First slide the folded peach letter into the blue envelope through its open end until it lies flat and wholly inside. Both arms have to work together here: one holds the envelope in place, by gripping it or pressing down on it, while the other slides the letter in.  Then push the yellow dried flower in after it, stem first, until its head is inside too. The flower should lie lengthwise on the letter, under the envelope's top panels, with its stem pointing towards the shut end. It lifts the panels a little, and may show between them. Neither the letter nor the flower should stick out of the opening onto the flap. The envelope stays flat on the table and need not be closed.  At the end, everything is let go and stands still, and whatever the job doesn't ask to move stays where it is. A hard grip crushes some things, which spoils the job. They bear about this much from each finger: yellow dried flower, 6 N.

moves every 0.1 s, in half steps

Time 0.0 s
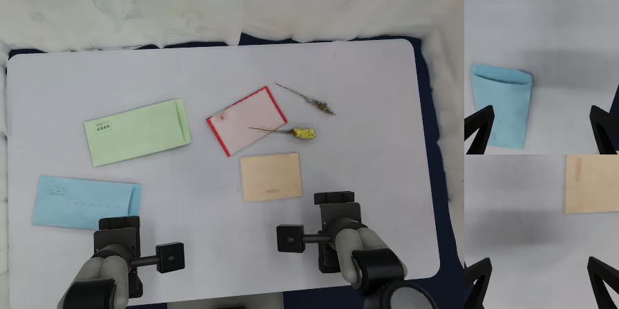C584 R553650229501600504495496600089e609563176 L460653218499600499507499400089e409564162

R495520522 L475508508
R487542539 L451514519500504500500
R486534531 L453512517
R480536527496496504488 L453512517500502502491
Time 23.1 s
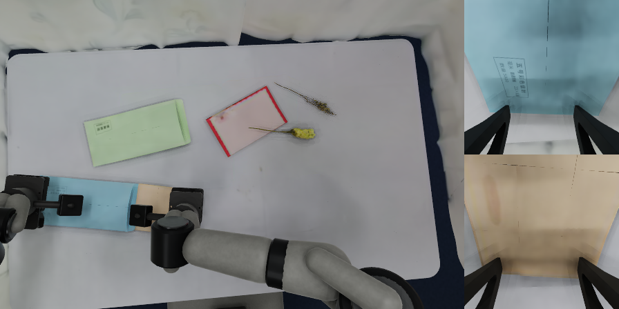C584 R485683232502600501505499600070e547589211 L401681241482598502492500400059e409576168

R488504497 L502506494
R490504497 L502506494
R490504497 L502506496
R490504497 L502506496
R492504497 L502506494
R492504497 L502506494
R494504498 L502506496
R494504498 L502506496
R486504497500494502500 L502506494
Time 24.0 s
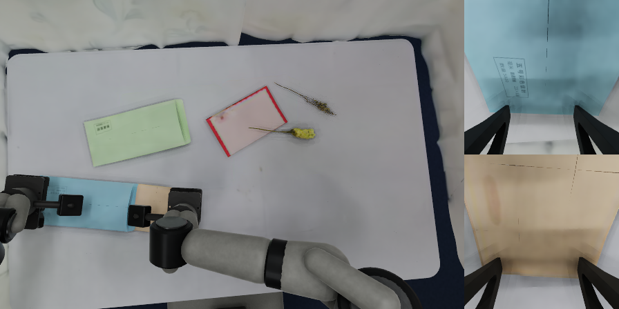C584 R484683232502600501505499600070e546589211 L401681241482598502492500400059e409576168

R478504497500492502500 L502508494
R470504498500494504500 L502506494
R464504496500496504500 L502506494
R458504497 L502506496
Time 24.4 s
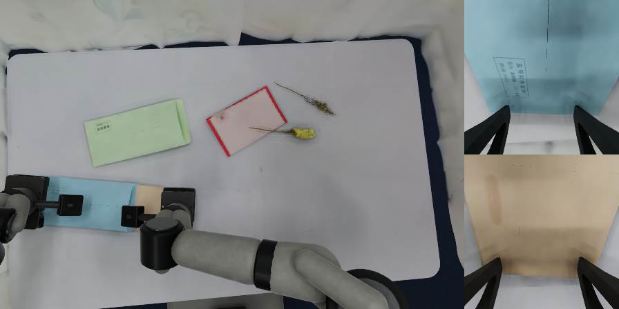C584 R480682232502600501503499600070e542588211 L401681241482598502492500400059e409576168

R454504497 L502506496
R446504497 L502506494
R440504496 L502506494
R434504498 L502506494
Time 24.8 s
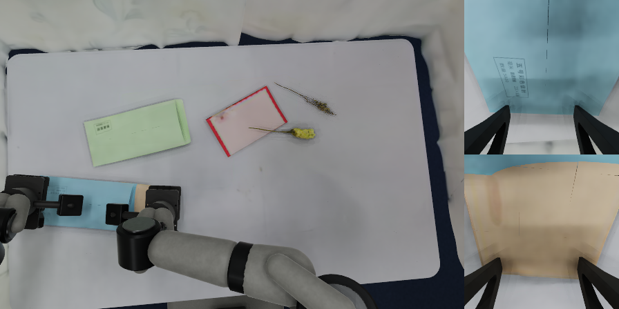C584 R472682234503600501503499600070e533589209 L401681241482598502492500400059e409576168

R432504496500498506500 L502506496
R434504494500498506500 L502506496
R436504494497498508500 L502506494
R458500491497496508500 L502508494
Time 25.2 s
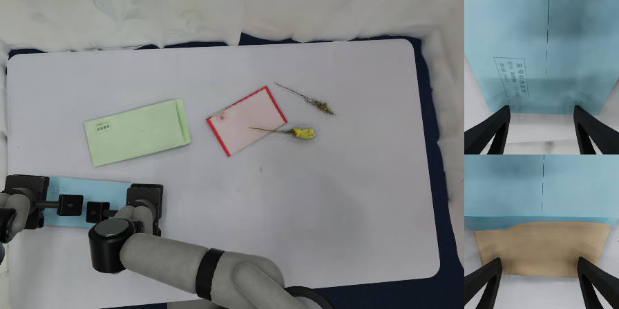C584 R463682234502600501503499600070e524589207 L401681241482598502492500400059e409576168

R483496489498496506500 L502506494
R499486492499498512500 L502506494
R508476503501500518500 L502506496
R513482513502504528492 L502506496
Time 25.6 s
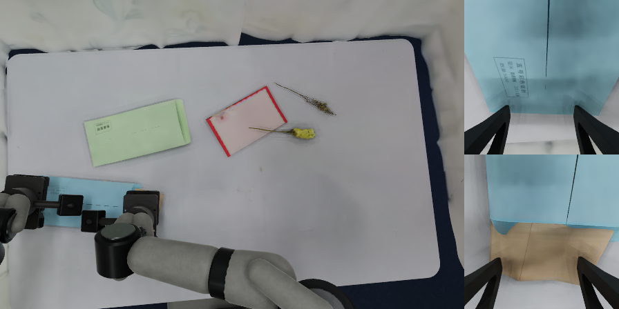C584 R461680231492600499501501600068e531590208 L401681241482598502492500400059e409576168

R513492517504504534492 L502506494
R515500513504504538491 L502508494
R515502511501506540500 L504506494
R511500509501506540493 L504506494
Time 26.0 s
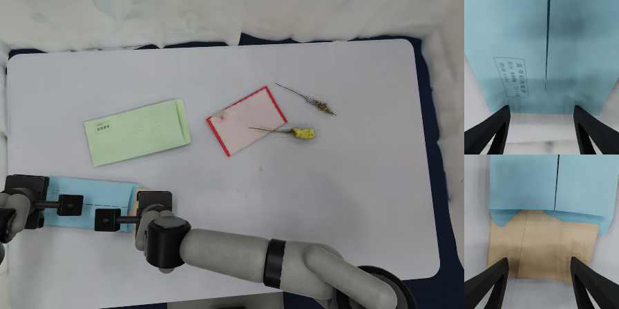C584 R463679232466594501502500600056e549593210 L401681241482598502492500400059e409576168

R511498509501506540500 L502506496
R509498509503506540493 L502506496
R511498511503506540500 L502508494
R513498513505506540493 L504506494
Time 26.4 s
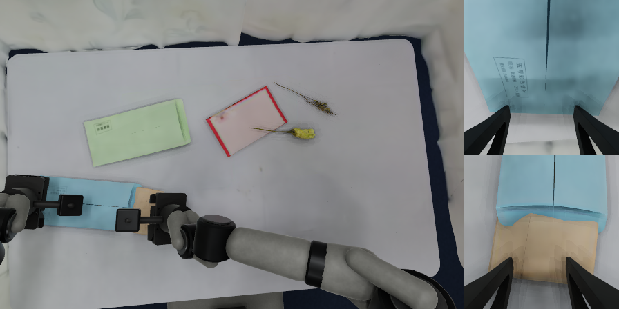C584 R464679232441581502504501600048e563598207 L401681241482598502492500400059e409576168

R511496511503506540495 L502506494
R510496507503506540493 L502506496
R510496507503504540495 L502506496
R508496503503504540493 L502506494
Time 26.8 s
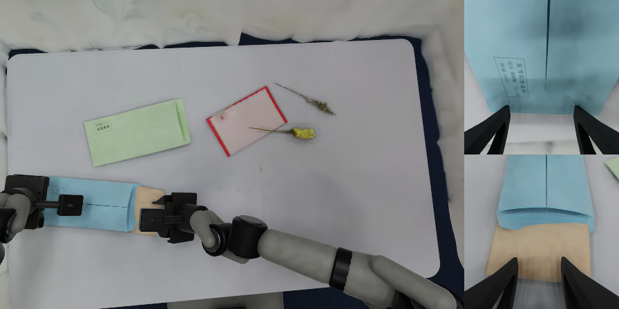C584 R465678232421561505507500600039e573604202 L401681241482598502492500400059e409576168

R510496505504504538495e533546462 L502506494
R512508507502504528495e520542467 L504506494
R514516503501504520500 L502506494
R508514501501502516500 L502506496
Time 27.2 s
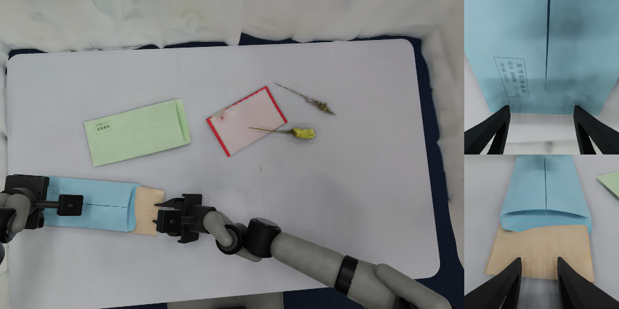C584 R466679232412546507508500600033e576611196 L401681241482598502492500400059e409576168

R504504506501502510500 L502506496
R503506508 L504506494
R499504508 L502508494
R501508508 L502506496
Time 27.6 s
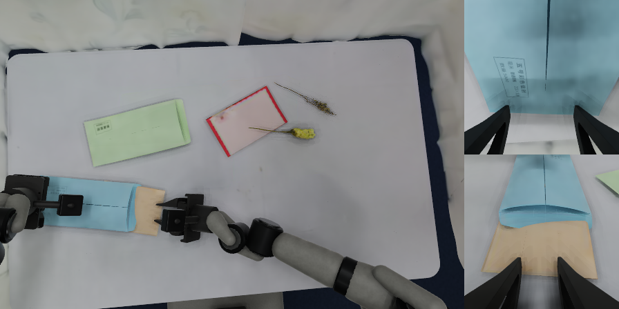C584 R466681232410542508509500600033e576613195 L401681241482598502492500400059e409576168

R503506508 L502506494
R504506506 L504508494
R506504506 L502506494
R506504506 L504506494
R506504506 L502506496
R504504504 L504506496
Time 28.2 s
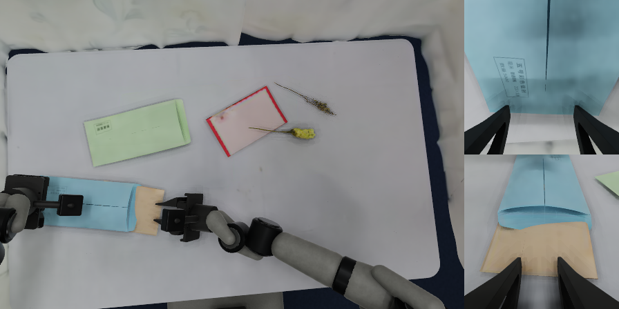C584 R466681233409542508509500600033e576613195 L401681241482598502492500400059e409576168

R504504504 L504506494
R504502504 L502508494
R504502504 L504506496
R502494504 L504506494
R502486504 L502506494
R504478502 L504506496
R508476501 L502506496
R514480501 L502506494
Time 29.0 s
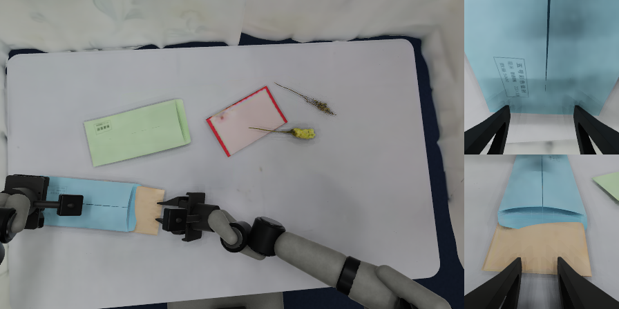C584 R467679233410543508509500600033e577612195 L401681241482598502492500400059e409576168

R516490497 L504508494
R518496495 L504506494
R508492497 L502506496
R496492496 L504506496
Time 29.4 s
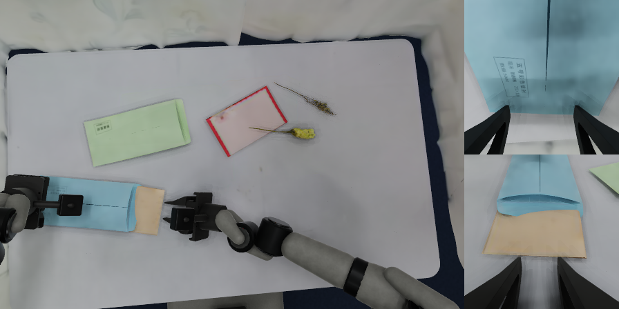C584 R471680233411544509509499600033e579611195 L401681241482598502492500400059e409576168

R490494495 L502506494
R492500495 L502508494
R494500500 L502506494
R492500497 L502506494
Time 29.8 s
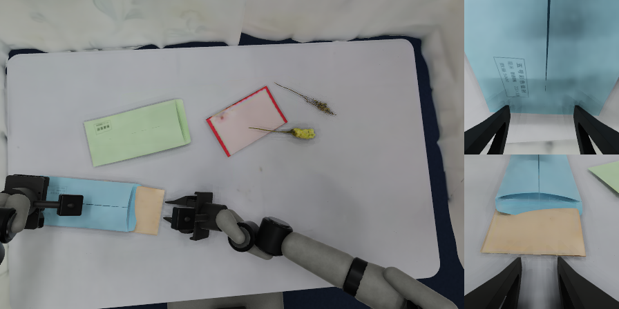C584 R471681234410543509510500600033e579611195 L401681241482598502492500400059e409576168

R492502495 L502506494
R494502496 L502506496
R494500496 L502506496
R496500496 L502506494
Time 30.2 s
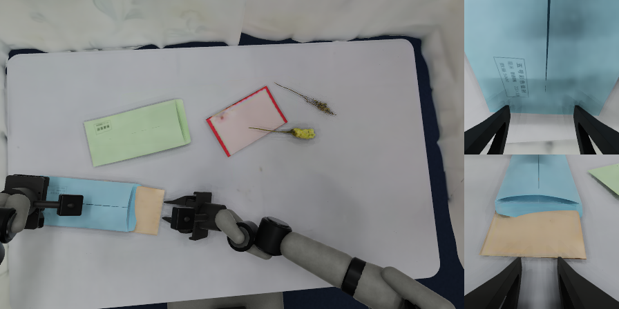C584 R471681234410542509510499600033e579612195 L401681241482598502492500400059e409576168

R496500494 L504506494
R496500496 L504508494
R496500496 L502506496
R496500496 L502506496
R496500496 L502506494
R496498496 L504508494
R494496496 L502508494
R490496495 L502506494
R486496497 L502506494
R484496499 L502506496
R486498499 L504506496
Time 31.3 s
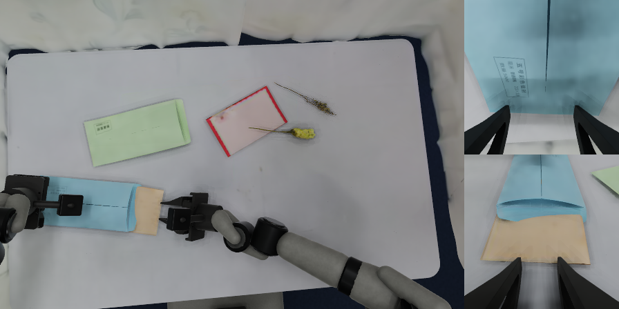C584 R469681233410542508509500600033e577613195 L401681241482598502492500400059e409576168

R488496501 L502508494
R486496501 L502508494
R490498503 L502506494
R490498503 L504506494
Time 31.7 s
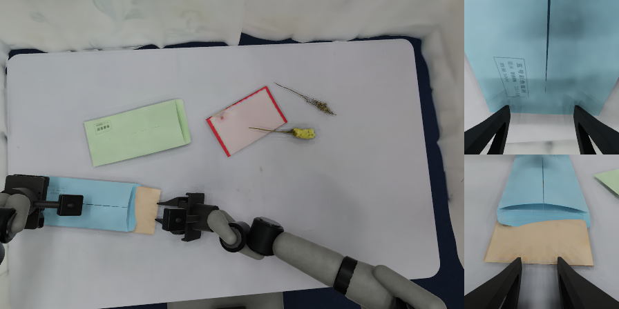C584 R467681233410542508509500600033e576613195 L401681241482598502492500400059e409576168

R490496505 L504506494
R486496503 L502506496
R490498503 L502506496
R490498503 L502506494
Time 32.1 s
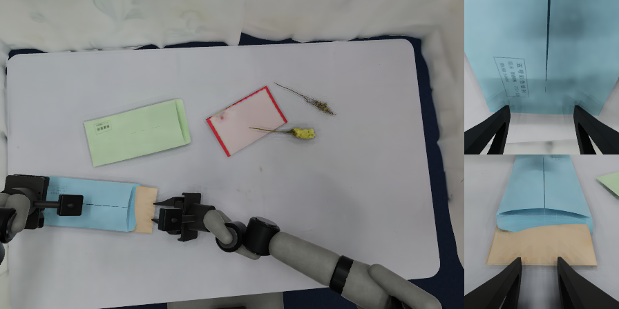C584 R465681233410542508509500600033e575614195 L401681241482598502492500400059e409576168

R490498505 L504508494
R488498505 L502506494
R492498503 L502506496
R492498503 L502506496
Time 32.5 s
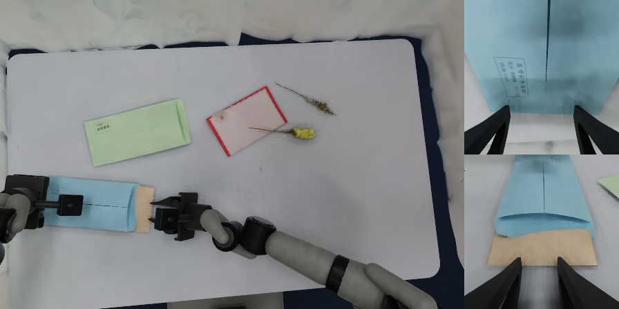C584 R463681233410542508509500600033e573614196 L401681241482598502492500400059e409576168

R490498503 L504506494
R486498503 L504508494
R492498503 L502506494
R492498503500500500491 L504506496
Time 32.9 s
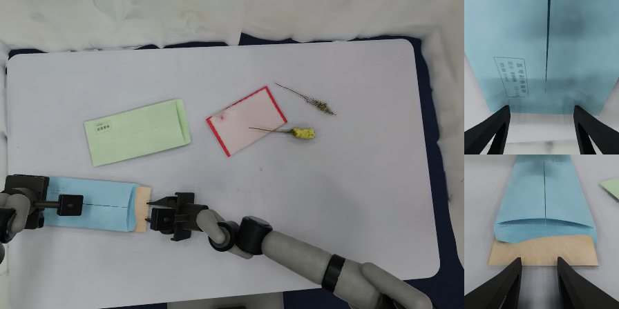C584 R461681233410542508508500600031e572615196 L401681241482598502492500400059e409576168

R490498505500500500491 L502506496
R486498503500500500495 L502506494
R490498501 L504506494
R492498501500500500494 L504506494
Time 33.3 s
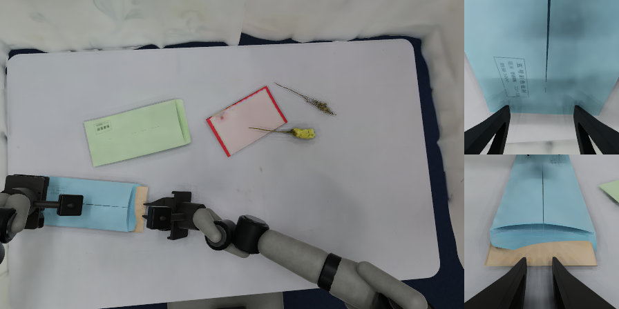C584 R459681234410542508509500600022e570615196 L401681241482598502492500400059e409576168

R490498503502502500494 L502506496
R486498503 L504506496
R490498499 L502506494
R492498503500500500495 L504506494
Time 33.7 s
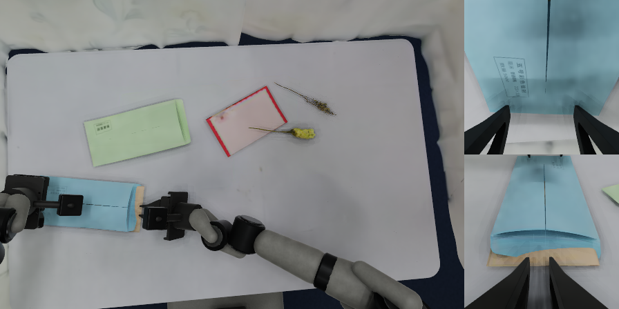C584 R457681233409542507508500600017e569616196 L401681241482598502492500400059e409576168

R490498505500502500495 L504506496
R488496505 L504506496
R492496505 L504506496
R488496503 L504506494
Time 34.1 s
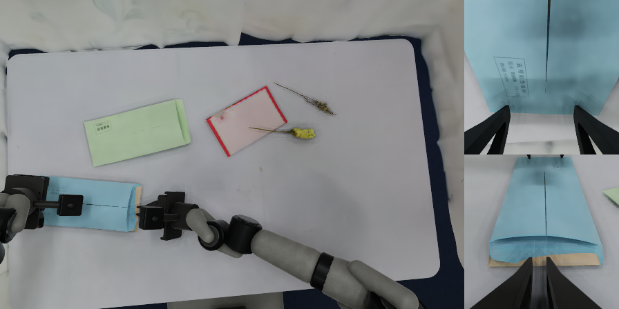C584 R456681233410542507508501600013e568616197 L401681241482598502492500400059e409576168

R490496505 L502506494
R488494507 L504506496
R492494505 L502506496
R490496505502502500495 L502506494
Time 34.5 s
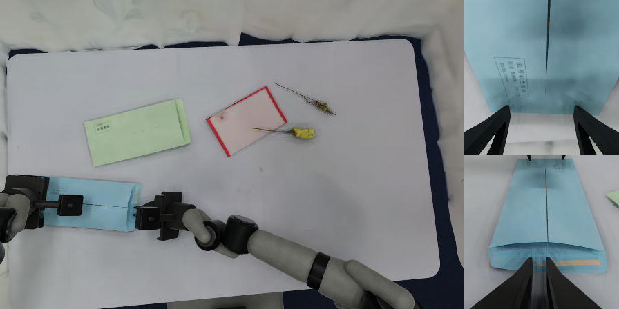C584 R454681233410542507508501600011e566617197 L401681241482598502492500400059e409576168

R490496507502502500495 L504506494
R486494507 L502506494
R490494505 L502506496
R490496505 L502506496
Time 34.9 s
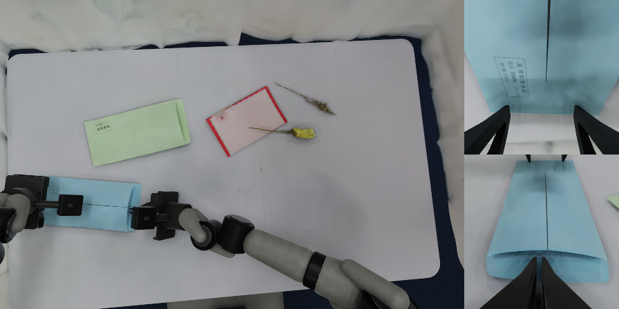C584 R452681233410542507508501600005e565617197 L401681241482598502492500400059e409576168

R490496507 L502508494
R488496507 L504506494
R492496505 L502506494
R492496505 L504506496
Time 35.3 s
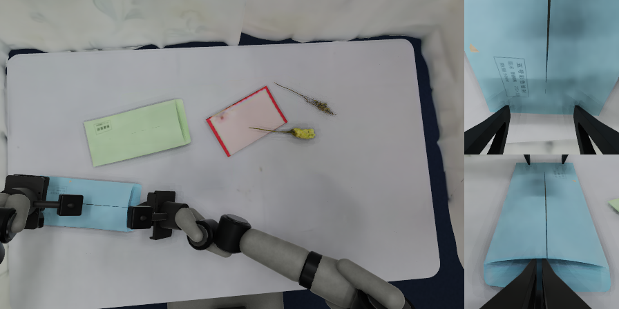C584 R450681234410542507508500600005e563618197 L401681241482598502492500400059e409576168

R490496505 L502506496
R486496505 L504506494
R490496503 L504508494
R490496503 L504506496
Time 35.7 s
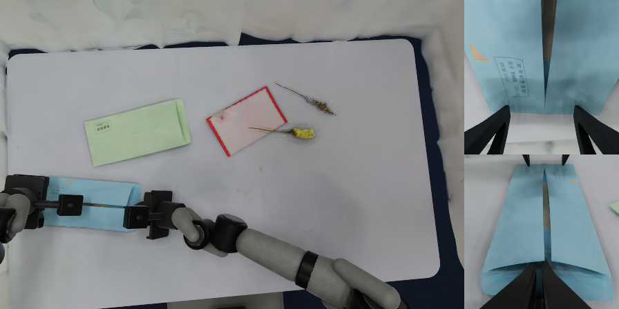C584 R448681234410542507508500600005e562618197 L401681241482598502492500400059e409576168

R488496505 L504506496
R486496505 L502506494
R490496503 L504506494
R496496504 L504506494
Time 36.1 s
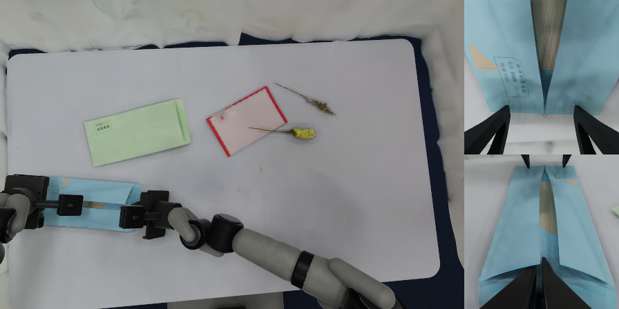C584 R447681234410542507508500600005e560618197 L401681241482598502492500400059e409576168

R498496504 L504506496
R498496506 L504506496
R500496506 L504506494
R500496504 L504506494
R500496504 L504506496
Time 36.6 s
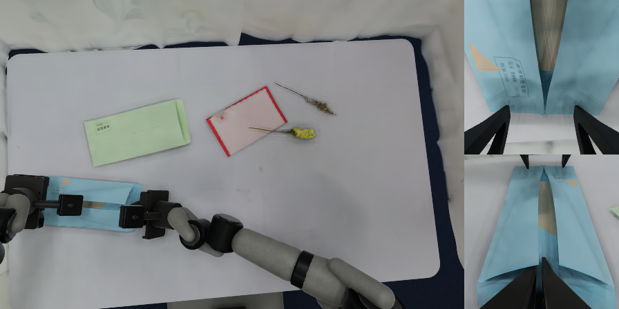C584 R447681234410542508509500600005e560618197 L401681241482598502492500400059e409576168

R500496504 L504506496
L504506494
L504506494
L504506496
L504506496
L504506494
R516494499 L504506494
R532490496 L504506494
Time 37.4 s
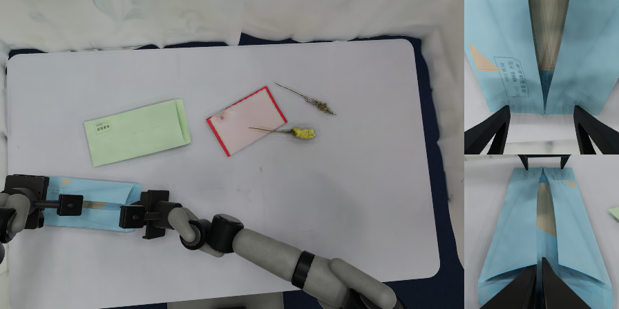C584 R447680235409542508509500600005e562617198 L401681241482598502492500400059e409576168

R547482493499498492500 L504506496
R555480494499500486500 L504506496
R540468497498498476515 L504506496
R530464500496498466515 L504506494
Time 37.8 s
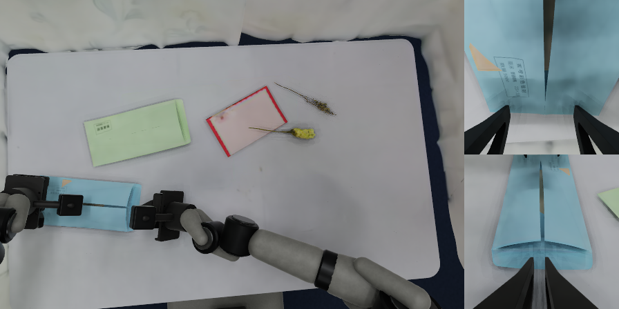C584 R457676235416554508510501600014e570610200 L401681241482598502492500400059e409576168

R541466513500498472516 L502506494
R553472519501498484508 L504506494
R565498518499500486500 L504506494
R573510519497500490500 L504506496
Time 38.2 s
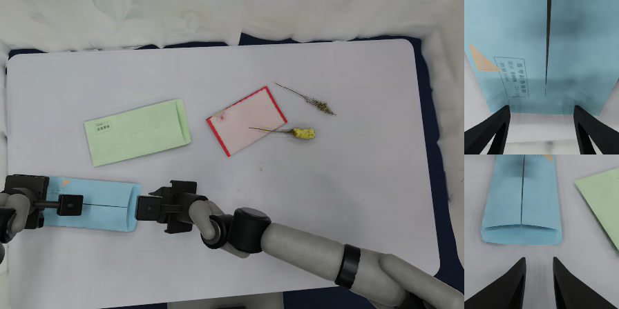C584 R466671240423563510511497599025e575601203 L401681241482598502492500400059e409576168

R565502514494498496500 L504506496
R567498520 L504506494
R543498513e529490490 L504506494
R541496515500498502505e529492488 L504506496
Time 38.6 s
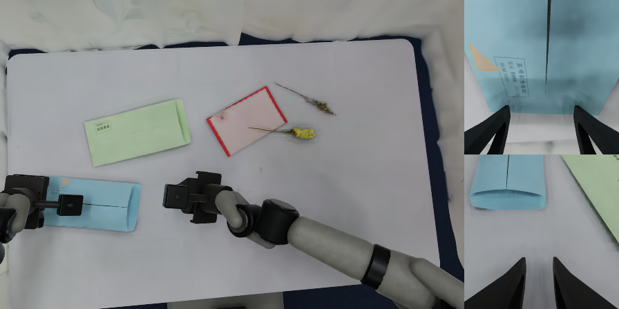C584 R478671245425565509511499599026e581597201 L401681241482598502492500400059e409576168

R549494515498496502505 L504506496
R565502516 L502504496
R551502517 L504504496
R545498521 L502504496
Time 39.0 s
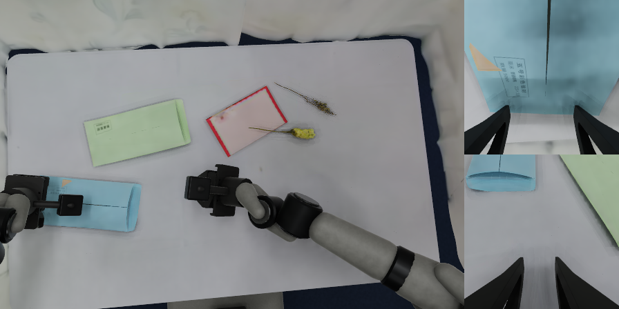C584 R487671247424565507510501599029e586594199 L401681241482598502492500400059e409576168

R553498523500498498500 L502504496
R572498531 L502504496
R555500524 L502506496
R551500519500500498505 L504504496
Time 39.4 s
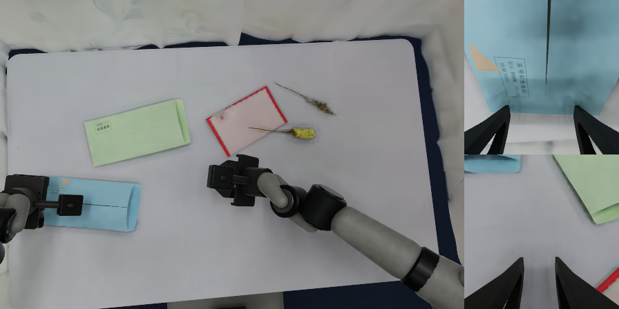C584 R498671252425566508511500599029e590591197 L401681241482598502492500400059e409576168

R553500519500496500505 L504506496
R568498530 L502506496
R557502524 L502504496
R549500517498500498500 L504506496
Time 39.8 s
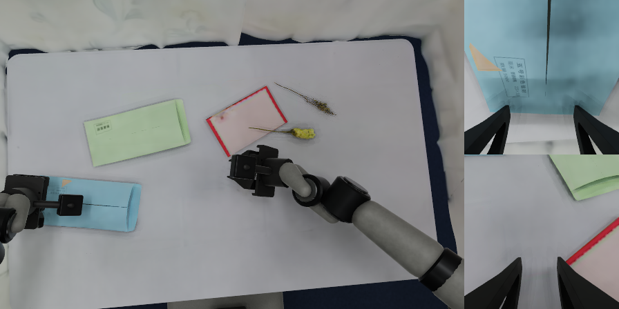C584 R508671257426566508511500599032e593589196 L401681241482598502492500400059e409576168

R551498517 L504506496
R568496530 L502504496
R553502519 L502504496
R549504513498498496506 L504506496
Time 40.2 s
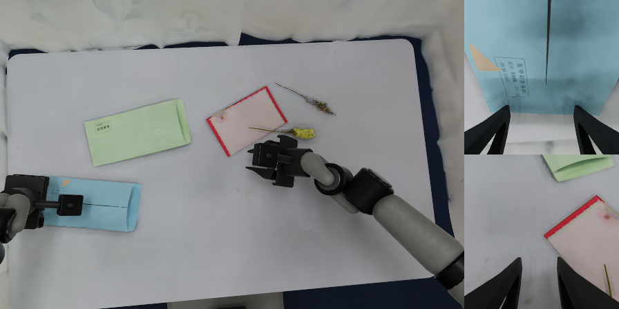C584 R519670262426567509512500599033e595587195 L401681241482598502492500400059e409576168

R551500515498496498506 L504506496
R568498528e513502491 L502506496
R547500519e510504493 L502504496
R547506511 L502506496
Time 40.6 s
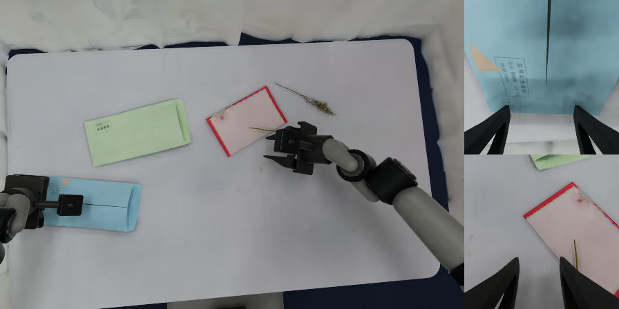C584 R529668268427567510512498599037e597587194 L401681241482598502492500400059e409576168

R554514505496496498500 L504506496
R569508519 L504506496
R541500515 L502506496
R541500513500498500505 L502506496
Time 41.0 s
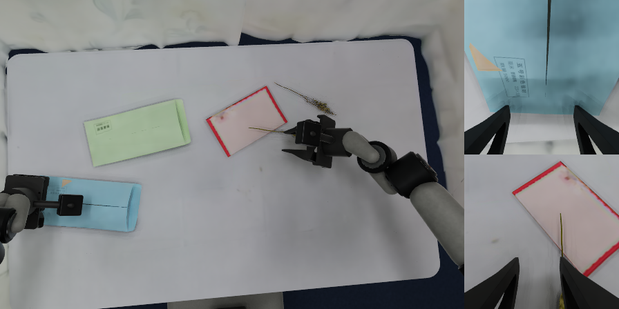C584 R539668272427568509512499599038e597587194 L401681241482598502492500400059e409576168

R549506513498496500505 L504506496
R559506518 L504506496
R541504511 L502506496
R524510504498496500500 L502504496
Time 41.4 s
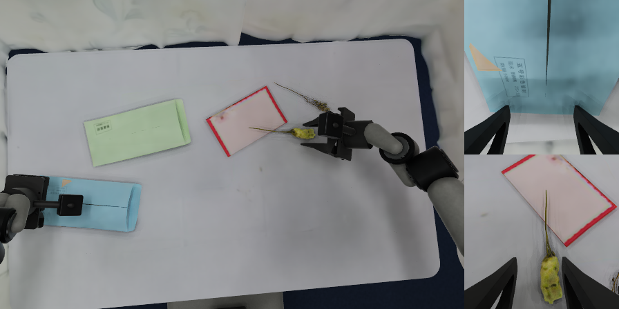C584 R550669276428569510512499599041e596588194 L401681241482598502492500400059e409576168

R516514503 L502506496
R516516501 L504506496
R514514499 L504506496
R508512497 L504504496
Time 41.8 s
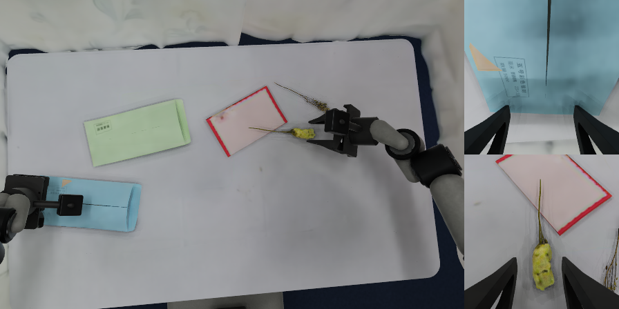C584 R554671278428569510512499599041e595590196 L401681241482598502492500400059e409576168

R506510496 L504506496
R506508496 L504504496
R506510496498498500500 L504504496
R506510496 L502504496
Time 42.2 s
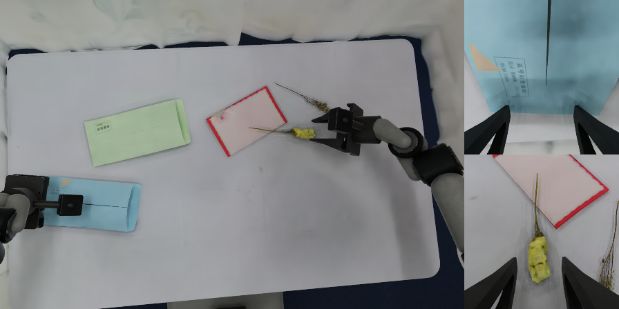C584 R556672279428569510513499599041e594592196 L401681241482598502492500400059e409576168

R504508496 L502504498
R502506494 L504504496
R498504494 L504506496
R497504492 L502504496
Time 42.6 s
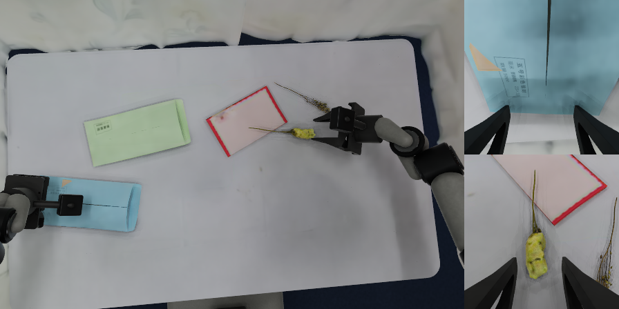C584 R557672279428569510513499599041e593592197 L401681241482598502492500400059e409576168

R497504492 L504504496
R497504492 L502504496
R497504492 L504504496
R496504494 L504504496
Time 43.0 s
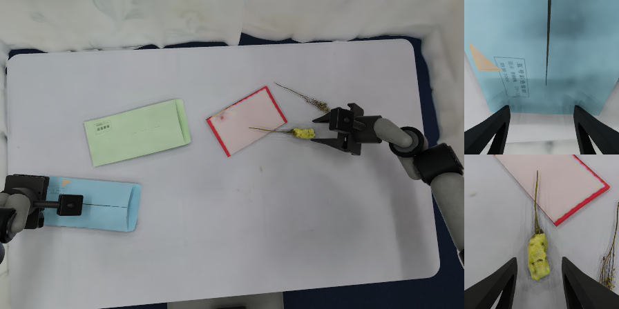C584 R556672279428569509512499599041e593592197 L401681241482598502492500400059e409576168

R498502496 L504504498
L502504498
L504504496
R492512497 L502506496
R486520499500498498500 L502504496
R486518497 L504506496
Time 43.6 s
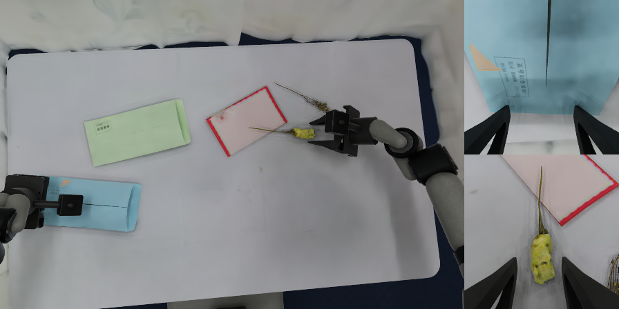C584 R555675278429570507510500600041e592594197 L401681241482598502492500400059e409576168

R488512503500500502495 L504506496
R492512505502500500495 L504504496
R492514503 L504504496
R490512499 L502504496
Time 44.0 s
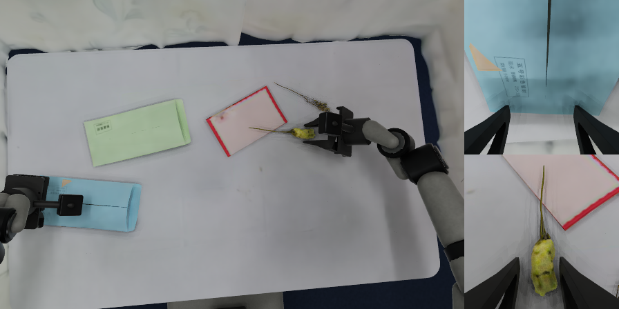C584 R553677278429570506509500600036e590595198 L401681241482598502492500400059e409576168

R496510504 L504504498
R500510506 L502504496
R496510506 L502506496
R494510504 L504506496
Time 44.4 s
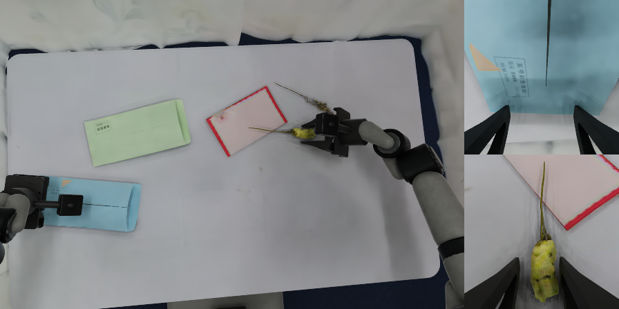C584 R552680278429570506509500600036e589597199 L401681241482598502492500400059e409576168

R496506504 L502506496
R500502504500502502495 L502504496
R502498504500502500495 L504506496
R502498504500502500495 L502506496
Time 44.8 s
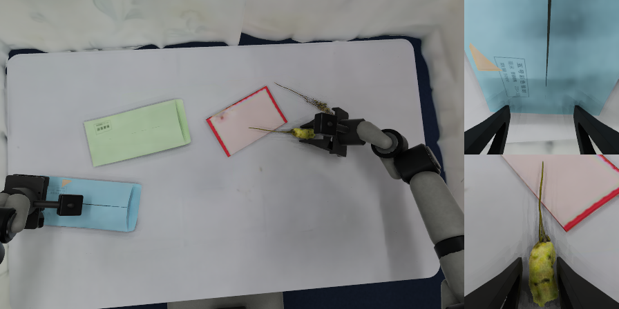C584 R552680278428569507509500600031e588598199 L401681241482598502492500400059e409576168

R502498504500500500495 L502504496
R502498504502500500495 L502506496
R500498502502500500495 L502506496
R500498502502502500495 L502506496
